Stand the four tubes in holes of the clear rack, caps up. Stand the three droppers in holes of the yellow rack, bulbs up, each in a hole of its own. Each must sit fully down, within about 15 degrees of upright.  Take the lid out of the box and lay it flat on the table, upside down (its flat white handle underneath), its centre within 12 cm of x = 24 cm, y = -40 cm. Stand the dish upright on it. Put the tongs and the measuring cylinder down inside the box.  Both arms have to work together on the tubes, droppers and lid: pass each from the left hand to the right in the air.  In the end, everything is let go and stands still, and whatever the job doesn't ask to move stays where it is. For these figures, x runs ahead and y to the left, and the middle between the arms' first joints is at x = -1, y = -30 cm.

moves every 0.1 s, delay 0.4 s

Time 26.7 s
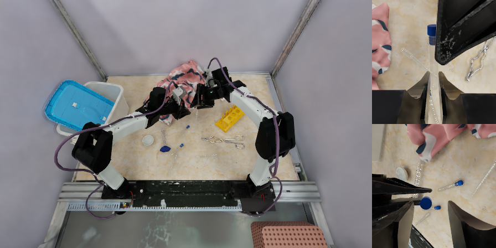C561 R500674375431566529572564525044 L495680371584538538548480415010

R495496501
R496495500
R496495500
R496495500
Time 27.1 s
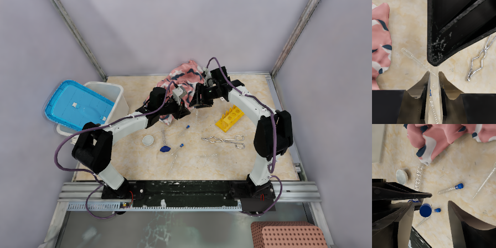C561 R499675376431566529572565525044 L495680371584538539548480415010

R496496499
R496497499
R497499498
R498500499
R500500499
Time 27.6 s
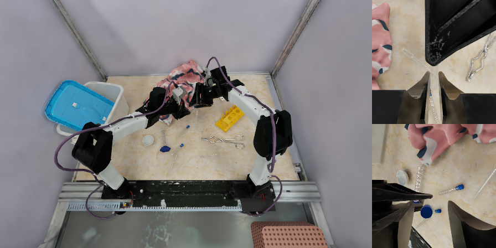C561 R499674377430565529572565525044 L495680371584538539548480415010

hold
hold
hold
R501501500500500500460
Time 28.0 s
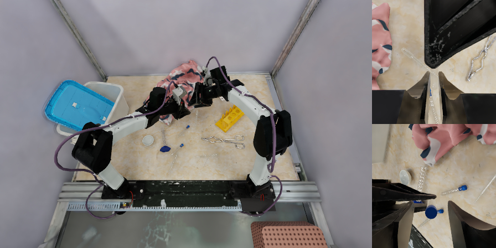C561 R498674377429564529570566526044 L495680371584538539548480415010

R501501500500500500460
R501501500500500500468
R501501500500500500490
R501501500500500500490
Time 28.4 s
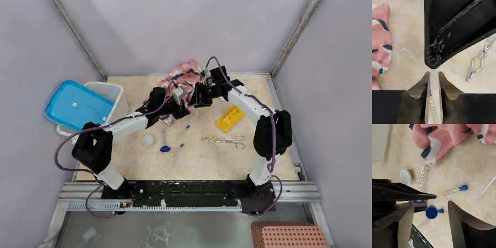C561 R498674377429564528570566526039 L495680371584538539548480415010

R501501500500500500490
L499500499500500500514
L498500499500500500514
R503501502500501499490 L491497495500500501513
R505501504 L484495492
R512503511503502496490 L482498486497498506500
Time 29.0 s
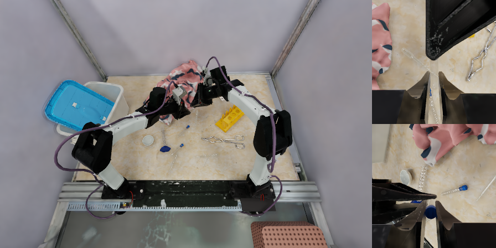C561 R498674377429564528570566526011 L495680371584538539549480415011

R517504517505502494490 L483505481494497511500
R526505527509503490490 L489521478489494518500
R533505535512504487490 L491531480486492523500
R538506538513505484490 L496532481485491525513
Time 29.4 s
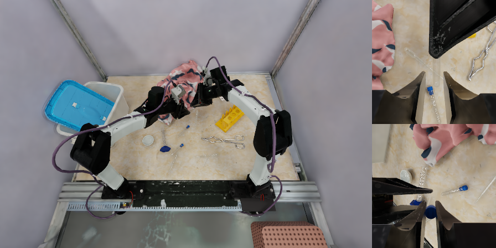C561 R498674377429564528570567526011 L493677371583538541550482415023

R540508538513505482490 L497530483485490526513
R541510538513504481490 L494536485484488527509
R541511537513504481490 L491544484482487529500
R542511537513504481490 L489546482481486530500
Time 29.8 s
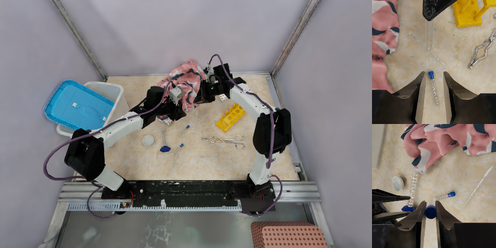C561 R503674384432565535573561529011 L489678368575551543557484419025

R542510537513505481490 L488544481482486529500
R542507539514505481490 L489543483484487525500
R541505541515505481490 L488545484487489522500
R541503543516505481490 L489544486489492516500
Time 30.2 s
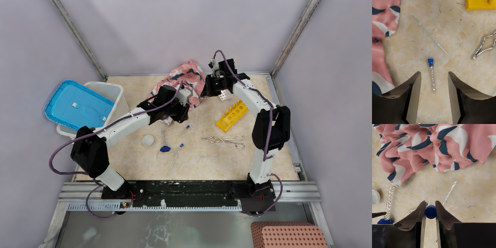C561 R513676395442568545582548533011 L490682365558569543566490426036

R542501544516505482490 L492541489492494511500
R542500545517505482490 L496529492495496506500
R541499543516505483490 L498523492496497504500
R533497534513504485490 L499521492496498504500
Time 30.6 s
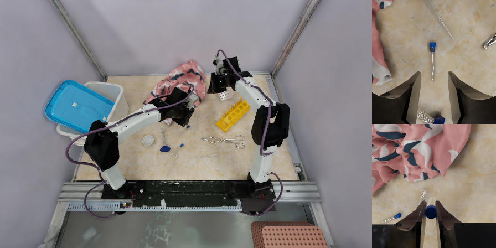C561 R523680404453570554588533534011 L488691362539584538574497433036

R528497530512504487490 L499521491496498504500
R525496527511504488490 L499521490496499504500
R524497526510504489490 L499521490496499504500
R522497523509504490490 L499520491496499503500
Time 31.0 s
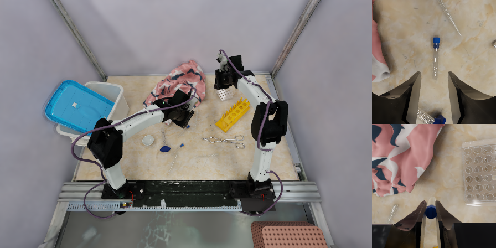C561 R531682413463569562592519534011 L487695362534586538576498435036

R520499520507504492490 L499513494497499502500
R516500516505503493490 L499505498
R513501514504503494490
R512502513503503494490 L500497501
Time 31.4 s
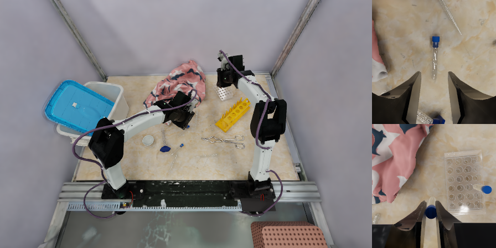C561 R536683419469567567594509534011 L487697361533587537576499435036

R512502512503503494490 L500497501
R512501511503503495490 L500498500
R511501510503503495490 L500498500
R511498509503503496490 L500498500
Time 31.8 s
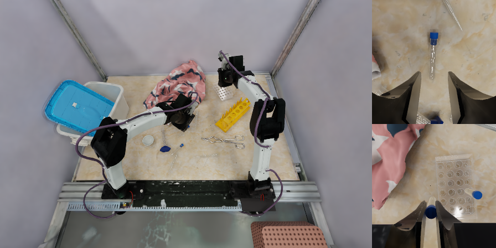C561 R539686422472567569594505533011 L487701359530589535577499436036

R510496508503503496490 L500498500
R510495508503503496490 L500498500
R510495508503503496490 L500498500
R510495508503503496490 L500498500
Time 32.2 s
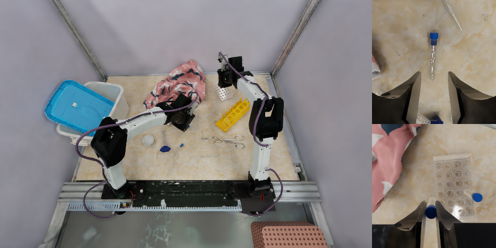C561 R539688423473568569594504533011 L487701360531589535577499436036

R510495507503503496490 L500498500
R509495506503502496490 L500498500
R506496504502501497490 L500498500
R503497503
R501498501
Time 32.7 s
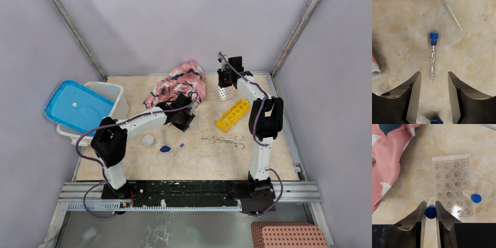C561 R540688424474567569594503533011 L487701360531589535577499436036

hold
R499503498
R499503498
R499503498
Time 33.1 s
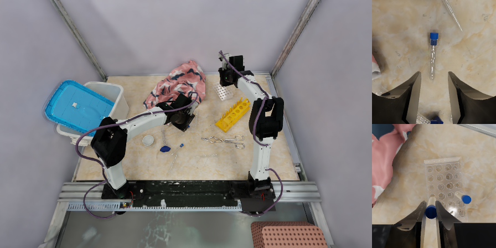C561 R542687425477566571595499531011 L487701360531589535577499436036

R499503498
R499503498
R499503498
R499503498
R499503499
R500503499
R500503499
R500502499
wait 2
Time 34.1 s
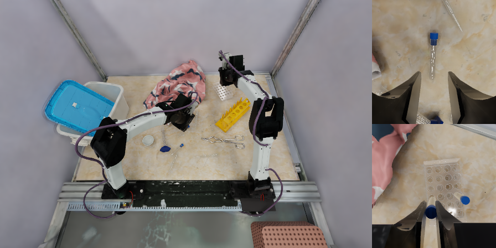C561 R542686426477566571595499531011 L487700360531588535577499436036

R500503498 L497505500499500501500
R499505498 L495510500498501502500
R497511497498500500490 L492522498495503504500
R495516497497500500490 L489534496493505507500
R495520498496500500490 L489541494492505508500
R497523500496500500490 L490548492490505509500
R497525502496500500490 L490544493491503508500
R496523505497500500490 L493536495492502506500
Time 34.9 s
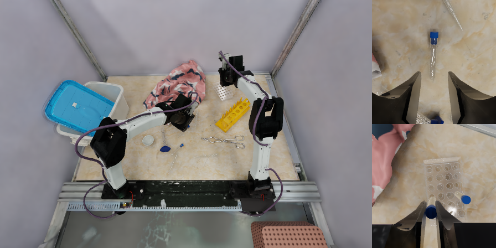C561 R542688425477567571595499531011 L486701359530589535576499436036

R496521504496500500490 L494528497494501504500
R496513506 L495525498494501504500
R496499507 L495524498495501503500
R497498504 L495523498495501503500
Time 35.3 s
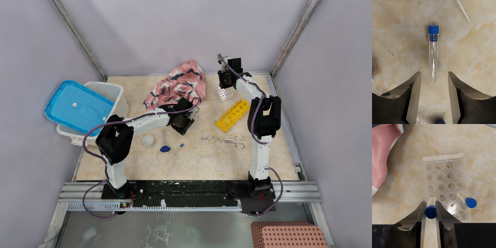C561 R542694425478570568595500532011 L484709357525592529574501433036

R497498503500500500516 L496520498495501503500
R497498502500500500516 L496518499496501502500
R497498502500500500515 L496518499496500502464
R497496502 L496517499496500502464
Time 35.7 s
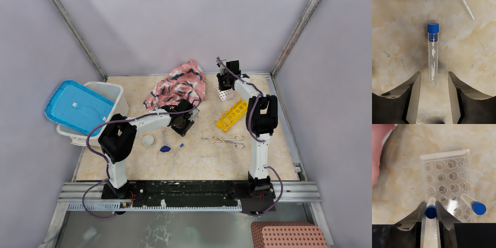C561 R542699426478572566595500531011 L484712357524593527574501432036

R497493502 L496517499496500502476
R497493501 L496516498496500502490
R497497499 L495516498496500503490
R498500497 L496515498496500503490
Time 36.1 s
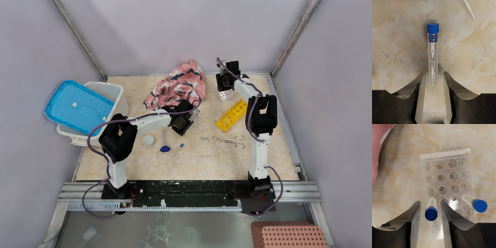C561 R542701426478572566595500531026 L484713357523594527573501432017

R501496495 L496515498497500503490
R505492493500501500500 L496515497497500503490
R507480485500501501500 L496511498498500503490
R509468476 L497506499499500502490
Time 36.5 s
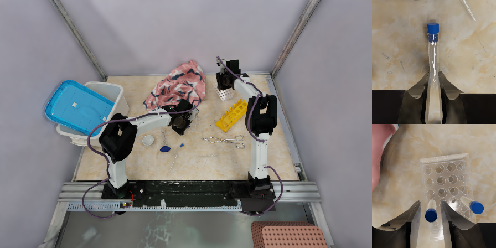C561 R541699427478571566595500532026 L484713357525593526574499432010

R509467476 L497506499
R502459472500500504500 L499492501501501498490
R494457470500499507500 L500479503504501495490
R487466462495498510518 L502464505507503489490
